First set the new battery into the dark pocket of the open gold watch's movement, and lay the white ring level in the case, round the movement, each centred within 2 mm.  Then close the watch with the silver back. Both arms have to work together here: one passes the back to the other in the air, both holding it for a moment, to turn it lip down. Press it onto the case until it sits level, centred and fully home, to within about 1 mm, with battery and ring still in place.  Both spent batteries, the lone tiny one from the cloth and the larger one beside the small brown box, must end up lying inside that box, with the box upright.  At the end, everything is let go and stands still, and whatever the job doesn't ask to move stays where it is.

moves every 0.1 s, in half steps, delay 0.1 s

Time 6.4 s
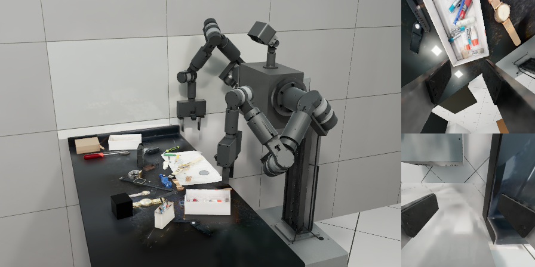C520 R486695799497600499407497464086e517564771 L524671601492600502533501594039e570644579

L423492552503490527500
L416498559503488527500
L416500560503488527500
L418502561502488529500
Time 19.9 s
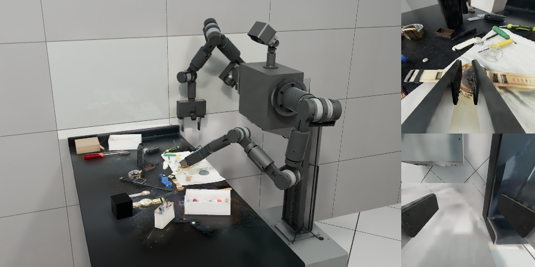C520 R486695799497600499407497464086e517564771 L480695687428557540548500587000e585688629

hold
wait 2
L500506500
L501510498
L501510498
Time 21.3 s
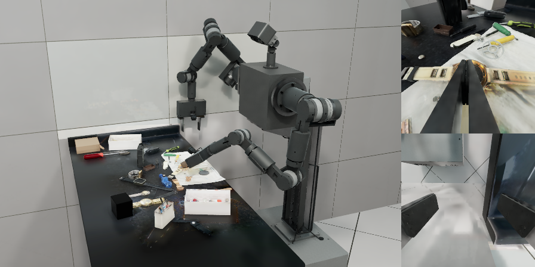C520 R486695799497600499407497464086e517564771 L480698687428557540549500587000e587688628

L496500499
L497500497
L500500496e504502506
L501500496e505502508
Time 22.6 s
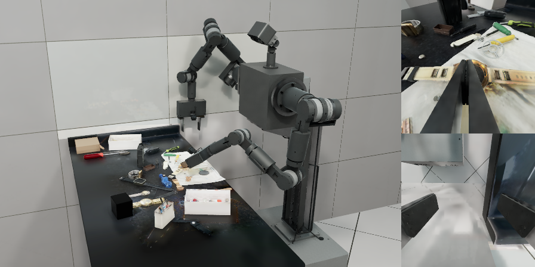C520 R486695799497600499407497464086e517564771 L480698687428557540549500587000e587688630

hold
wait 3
L500490500
L500480500
L503480499498500495500
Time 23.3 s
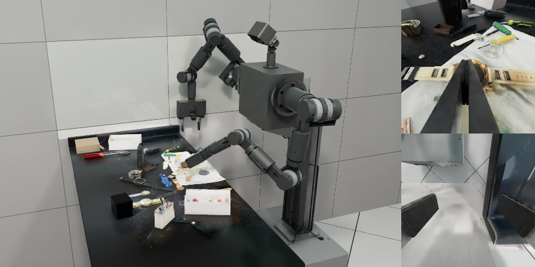C520 R486695799497600499407497464086e517564771 L480697686429558540548500587000e585688630

L505484498494500487500
L510484495490500481540
L515484493488498476540
L526490488485498471540
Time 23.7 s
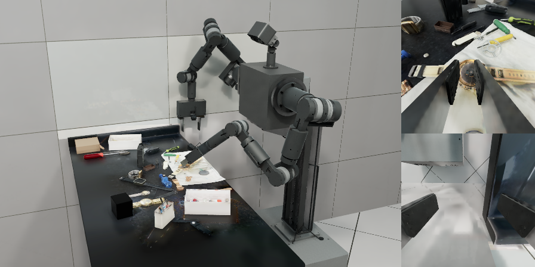C520 R486695799497600499407497464086e517564771 L483694685437569535548499588040e576683632

L533494487483498470519
L539496482483498466506e431450502
L541498481480498463500e428440499
L543496477478498462500
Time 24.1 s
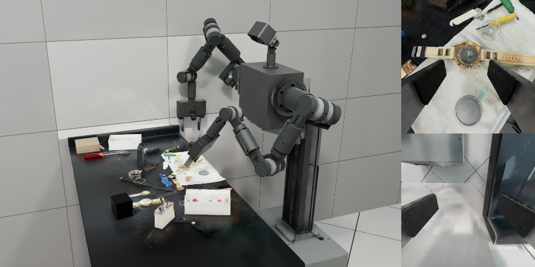C520 R486695799497600499407497464086e517564771 L491694682457587524546499589058e563673635

L546494479479496460500
L546494479479496458500e443434511
L546496481479498460500e446432501
L534504483480498467500
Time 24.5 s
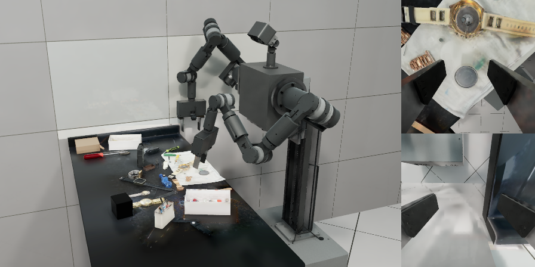C520 R486695799497600499407497464086e517564771 L502694677486599508543499590058e552662638

L526514488484498473500
L515516495492500482500e483472489
L507514498496500492500e487478478
L501510496
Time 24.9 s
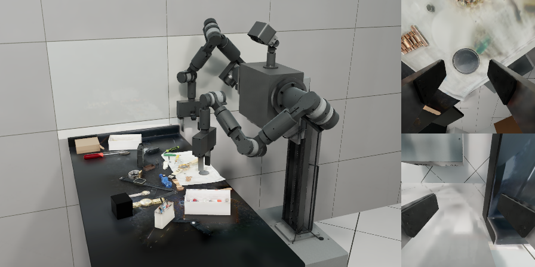C520 R486695799497600499407497464086e517564771 L505697676500600500543500590058e548655638

L501508498
L500506500
L500506500e493490485
L500504500e492486480
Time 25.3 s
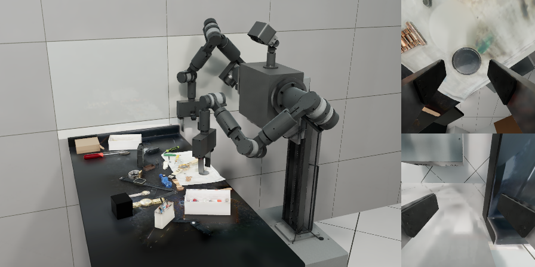C520 R486695799497600499407497464086e517564771 L506698676500600500543500590058e547655636

L499502497
L500504500
L500504500
L500504500
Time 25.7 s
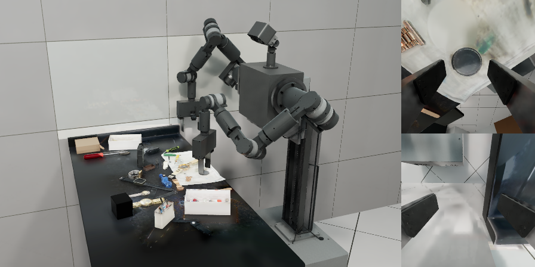C520 R486695799497600499407497464086e517564771 L506699676500600500543500590058e546654633

hold
L500504500e496492492
L498504499e495492492
L498504499
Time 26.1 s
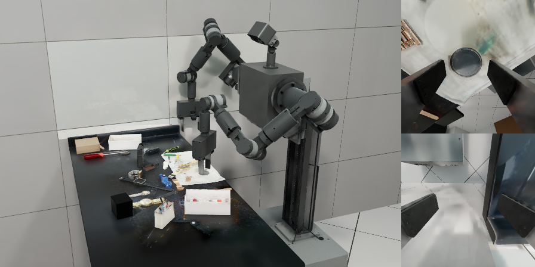C520 R486695799497600499407497464086e517564771 L506700676500600500543500590058e546654632

hold
hold
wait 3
L500504500
L500506500
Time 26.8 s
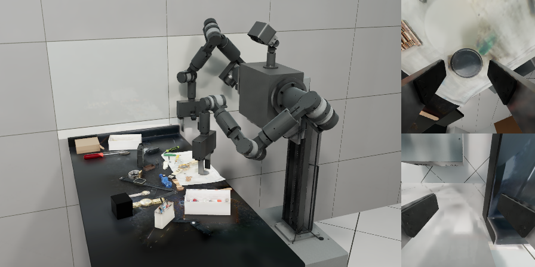C520 R486695799497600499407497464086e517564771 L505700676500600500543500590058e546653632

L500504500
L500504500
L500504500
L500504500
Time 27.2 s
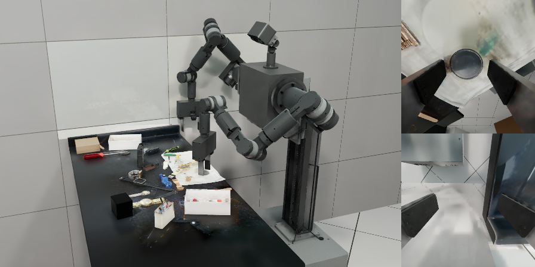C520 R486695799497600499407497464086e517564771 L505701676500600500543500590058e547654632

L500504500
L498504499
L498506499
L500506500
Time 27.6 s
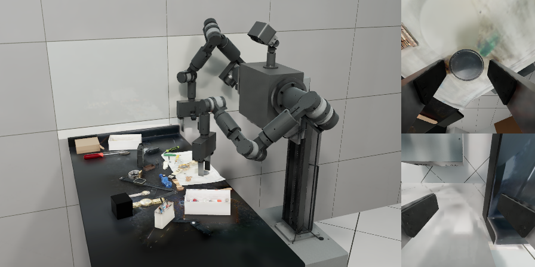C520 R486695799497600499407497464086e517564771 L505702676500600500543500590058e547654632

L500504500
L500504500
hold
hold
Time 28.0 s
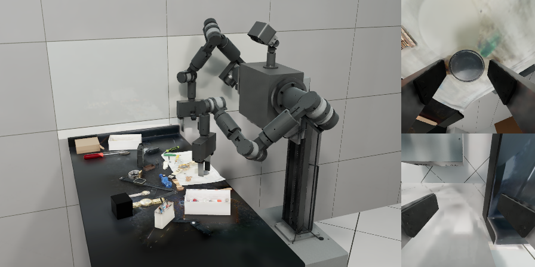C520 R486695799497600499407497464086e517564771 L505702676500600500543500590058e547654632

hold
hold
L500500500500500500484
L500500500500500500484
L500502496498498499493
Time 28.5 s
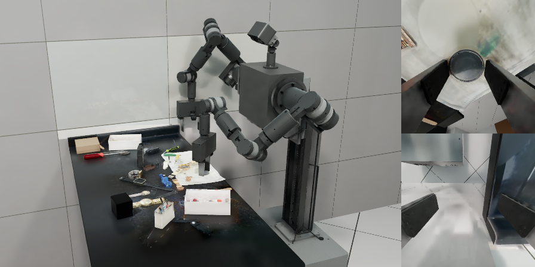C520 R486695799497600499407497464086e517564771 L505702676500600500543500590048e547654632

L500496500500500500495
L500498500500500500495
L500500500500500500495
L500500500500500500505
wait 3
R501490498500500500466 L500490500
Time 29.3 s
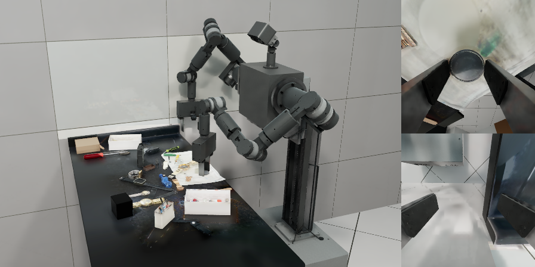C520 R486695799497600499407497464086e518564771 L505702676500600500543500590048e547654632

R501482496499500502466 L500480500
R501464492499500504488e535466520 L500458500508498496500
R500450487499500504500e551458523 L499442502515498493500
R493448472497500509500 L503436499528496487500
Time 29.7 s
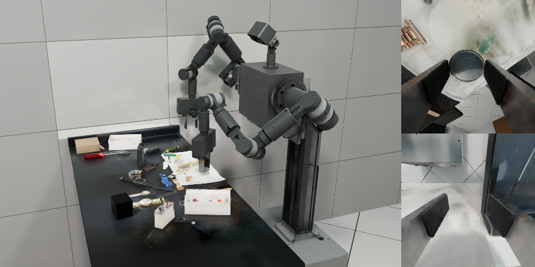C520 R486688798495600498407495464054e524560773 L505695676503600505542494591048e545651630

R489452462495500513500 L503436497539494482500e494470449
R483460453494500515500e562474512 L504438495544492480500e496470437
R480466450494500517500e554474520 L503438492546492481500
R481466448494500517500 L503442492546494481500
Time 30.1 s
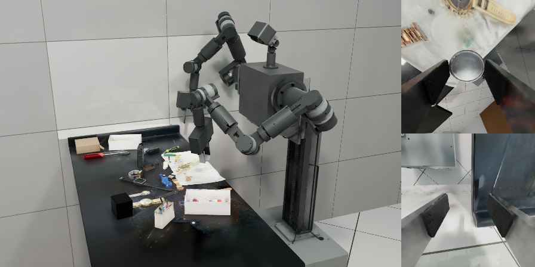C520 R483680788485599494408483465054e537555774 L507681675516592536535461585048e545646622

R481466448494500517500 L505442493546494481500
R481466448494500517500e548488509 L505440493544492478500e509484454
R481466448494502515500e543486516 L505440493544492478500e509484454
R484474458495500513500 L503440491546492481500
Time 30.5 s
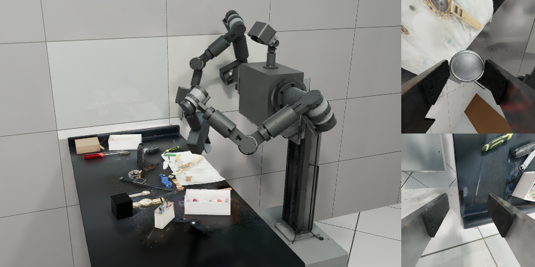C520 R480673778474596490409472468054e547553775 L508669674526571565522430568048e546645615

R488480470497498509500 L503440491546492481500
R492486482498500506500 L503440492546494481500
R496492488e501486522 L503440492546494481500
R498498495e489480530 L503440491544494480500
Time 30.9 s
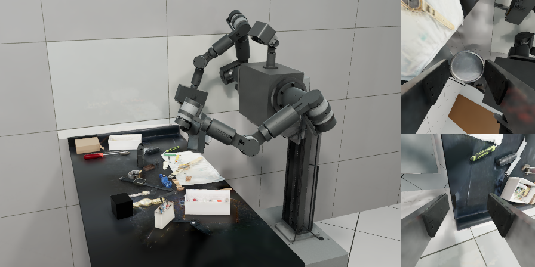C520 R478670774469595489411467469054e551552776 L508656672530541586507409541048e548645611

R499498497 L503440491544494480500
L503440491546492479500
L503442491546492479500e520530492
Re490488522 L503442491546494481500e521534495
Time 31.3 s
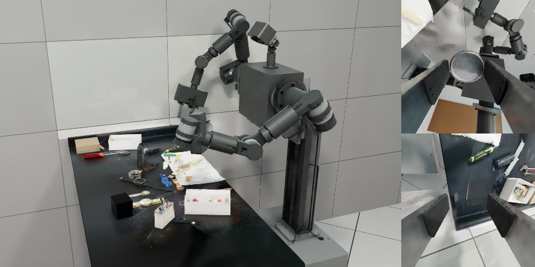C520 R478670773469594489411467468054e550550779 L509643670529505596491401508048e551650610

Re489486524 L503440491546494481500
L503444491544494480500
L503448491541494481500
L501460492531494486500
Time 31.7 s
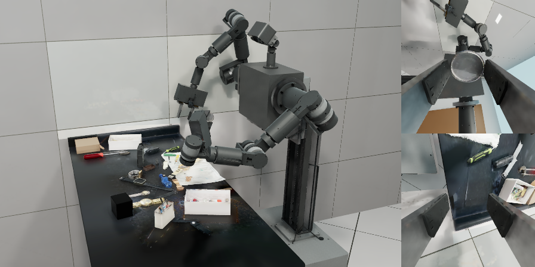C520 R477669773468594489412466468054e549549781 L510631668523471593477406476048e555658612

L502472494521496491500
L501484498513498494500
L500492500508500496500
L500496500e505502491
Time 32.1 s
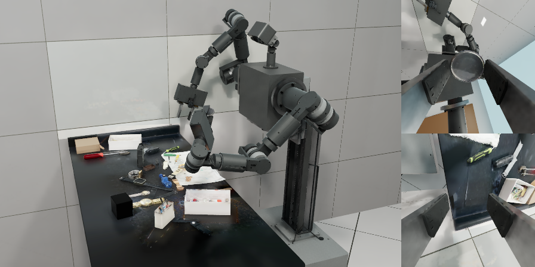C520 R477669773468594489412466468054e549549781 L510627667520460590473410466048e559663614

Le505500487
hold
hold
hold
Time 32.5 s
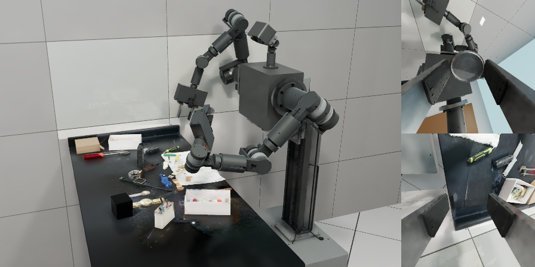C520 R477669773468594489412466468054e549549782 L510626667520460589473410465048e559663613

hold
R499500497497500501500e499498504
R495500490497500503500e497498503
R489500477494500504500e494500500
R483498466490500505500e491502497
R480498456487500506500e487502495
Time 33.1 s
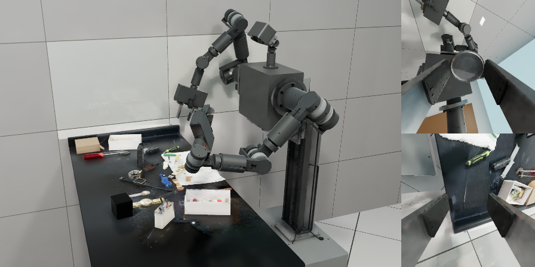C520 R476669769466593484412463469054e548549782 L510626667520459589473410465047e559663613

R475496448486502508500e485502494
R469494439484502509500e482502496
R465492434481504510500e479504494
R463490433481506510500e477504494
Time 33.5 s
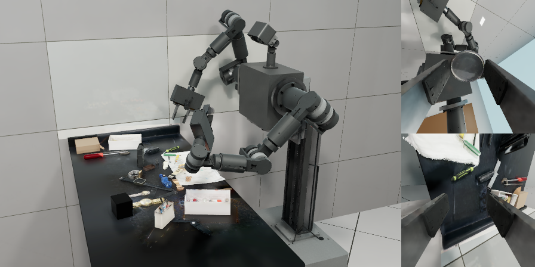C520 R469668756460588475415454476054e544549780 L510626667520459589473410465047e559663613

R462488430481506510500e477506494
R460488430479510511500e475506493
R459488432479512509500e473508492
R460488436482514508500e471508491
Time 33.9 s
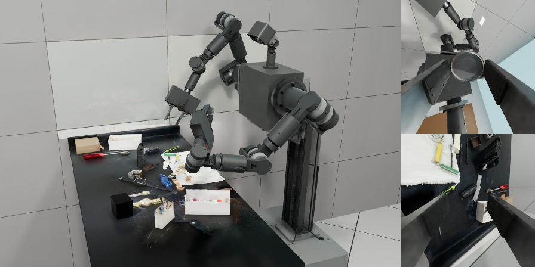C520 R461665741451580465418445488054e539551779 L510626667520459589473410465047e559663613

R460488440482516508500e471510491
R463492446483518506500e469510491
R466496453484522503500e469512491
R471502457485522501500e469512493
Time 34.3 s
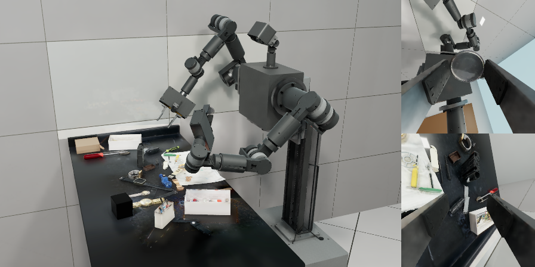C520 R453663729443573462420440506054e533553777 L510626667520459589473410465047e559663613

R476508461486524497500e469514491
R482512468486528493500e467514490
R491520471491524490500e469516491
R499524474494522487500e469516493
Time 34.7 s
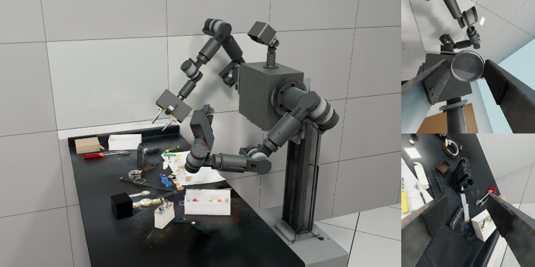C520 R449665721439571466421444525054e526556775 L510626667520459589473410465047e559663613

R509530476492524482500e470516493
R515534476491524478500e471518491
R522536474494520476500e473518492
R531534473495520475500e475518493
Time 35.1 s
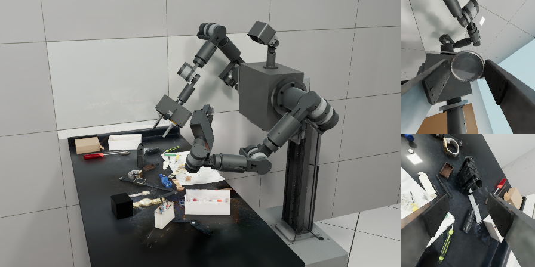C520 R451671715445578472419458541054e520559773 L510626667520459589473410465047e559663613

R538534472495518475500e475518493
R543532469493514472500e477518494
R543530469493512472500e479516494
R544524467493512474500e481516495
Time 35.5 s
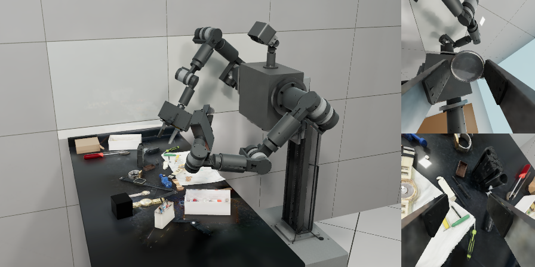C520 R459678709458587473418476552054e516563772 L510626667520459589473410465047e559663613

R546520468495508475500e482514496
R543516469494506476500e484514496
R538512472495504479500e486512497
R532508476496504482500e489510496
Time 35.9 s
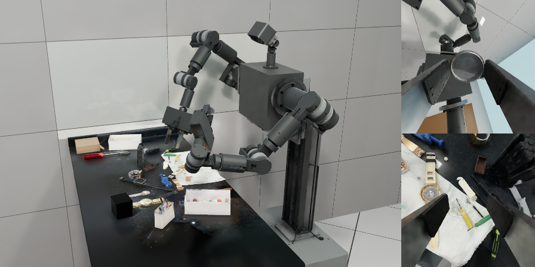C520 R468681702471591471417492556054e512565771 L510626667520459589473410465047e559663613

R527506480495504485500e492508497
R520504486497502490500e494506500
R512502492498500493500e496504500
R505502498e498502499
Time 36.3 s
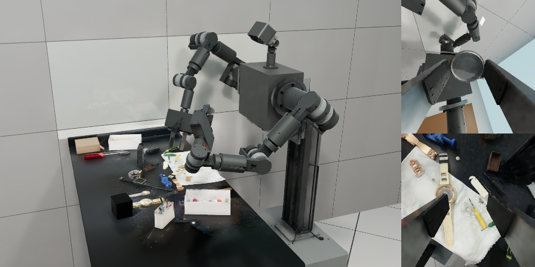C520 R473682698478593469418500557054e511567770 L510626667520459589473410465047e559663613

hold
hold
hold
hold
R503508503503498503500
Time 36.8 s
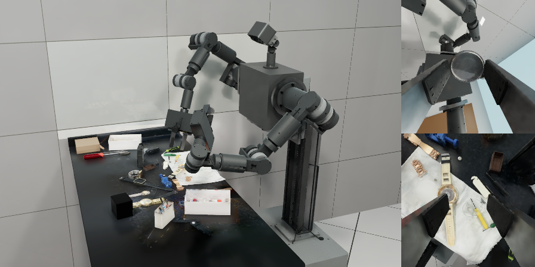C520 R472682698478593469418500557054e512567769 L510626667520459589473410465047e559663613

R505516504505496508500
R508534507512492515500
R511548510516490521500
R510538508513492516500
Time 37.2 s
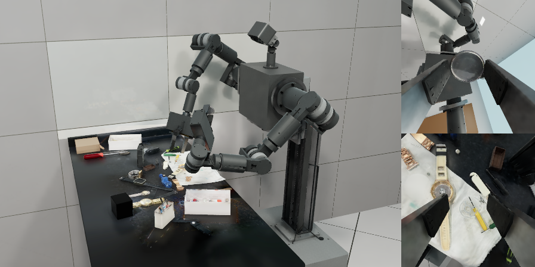C520 R474689700471592475416488553054e515569765 L510626667520459589473410465047e559663613

R507524505509494510500e498514489
R505518504506494507500
R503514503504494506500
R501514503
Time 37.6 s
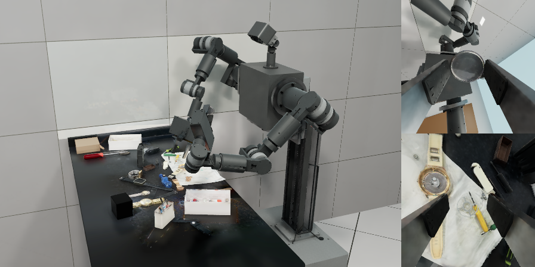C520 R475693701466591478415480549054e517572761 L510626667520459589473410465047e559663613

R501514503503498503500
R501512503
R501510503
R499506502
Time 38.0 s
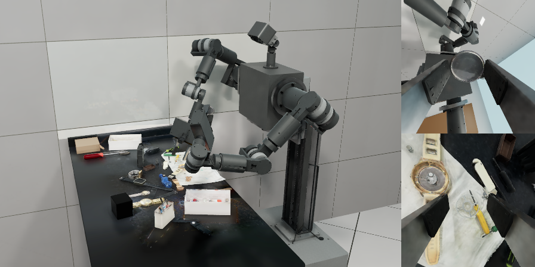C520 R475695702465591479415478548054e515573761 L510626667520459589473410465047e559663613

R499504502
R500504500
R500504500e485504505
R499504502e483504506
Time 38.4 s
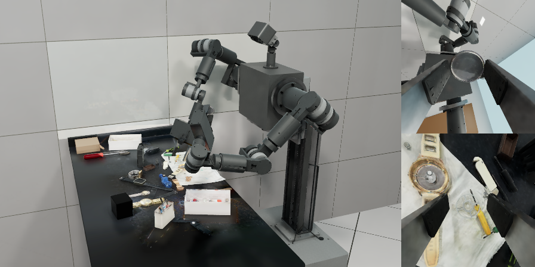C520 R475696702465591479415478548054e514574761 L510626667520459589473410465047e559663613

R499504502
R500504500
R500504500
R499504502
